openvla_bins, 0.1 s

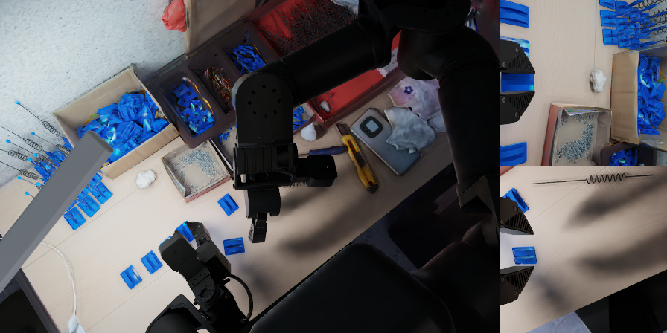R 8 118 851, -8 50 86, 12 86 -49, 41. L -138 141 888, -38 -30 87, 79 -60 14, 22. Camera 943, 0 -23 -97

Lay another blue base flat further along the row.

128 128 128 128 128 128 99 127 129 133 129 128 127 28
